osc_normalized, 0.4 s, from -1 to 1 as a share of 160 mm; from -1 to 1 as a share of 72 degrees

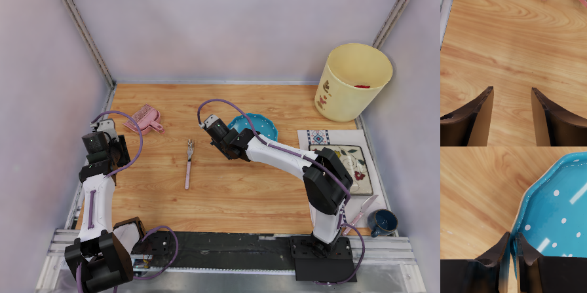R 325 -4 118, 60 15 -78, 62 -70 34, 8. L 271 389 146, 73 19 -66, 25 -97 0, 42. Camera -166 12 966, 51 3 -86, 2 -100 -2

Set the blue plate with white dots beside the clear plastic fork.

[-0.379, 0.250, -0.230, -0.002, -0.005, 0.097, 1.00, 0.000, 0.000, 0.000, 0.000, 0.000, 0.000, 0.06]
